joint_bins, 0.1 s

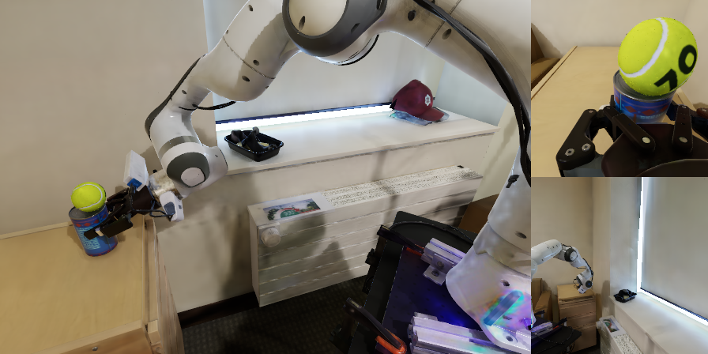R joints 0 64 13 -80 110 139 29, 778 256 63, 55 76 -33, 81 -59 -1, 74. Camera 160 458 484, 47 -73 -50, -84 -54 0

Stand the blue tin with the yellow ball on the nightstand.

128 128 129 128 128 129 128 255
